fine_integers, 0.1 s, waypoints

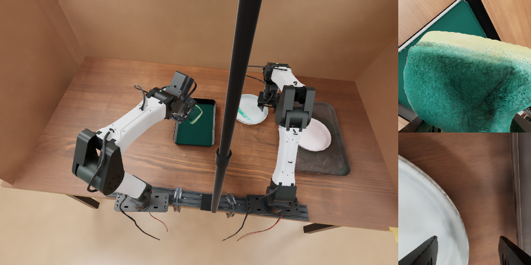R 451 -300 44, -6 -20 -98, -32 -92 21, 49. L 326 93 197, 52 -19 -83, 63 -56 53, 49. Camera -185 49 870, 52 -1 -86, 2 -100 2
45114,-30036,4405,28878,-4848,-377,4943,32641,9263,19668,23956,11616,5678,4910

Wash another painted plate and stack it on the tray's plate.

44355,-29936,2643,28805,-4705,-706,5050,32676,9259,19700,23971,11599,5745,4420
